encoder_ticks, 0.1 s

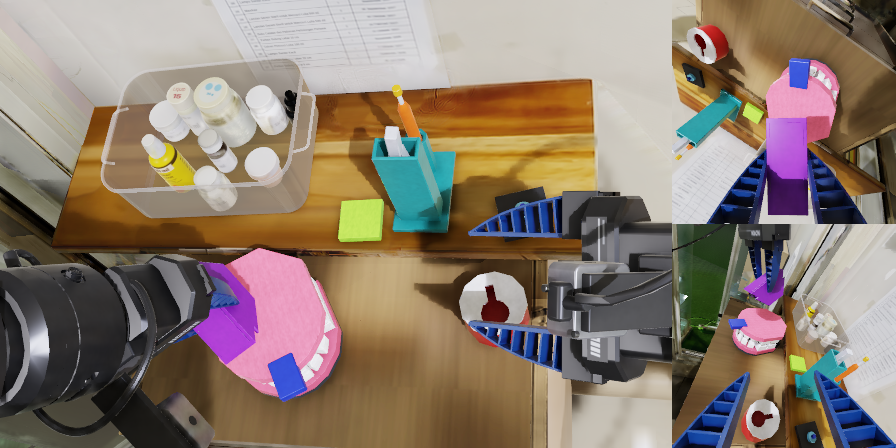R joints -27 -81 19 -109 37 -51 -11, 377 -119 161, 18 92 -35, 89 0 45, 64. L joints -92 74 -56 -136 -95 -85 -31, 350 115 145, 42 -13 -90, -48 81 -34, 36. Camera 151 -195 717, 42 31 -85, 14 -95 -28
1735,1124,2266,810,2471,1465,1924,64,1001,2887,1412,504,964,1082,1696,36

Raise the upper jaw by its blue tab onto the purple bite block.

1804,1151,2242,781,2482,1497,1837,64,931,2914,1327,504,1013,1091,1703,0
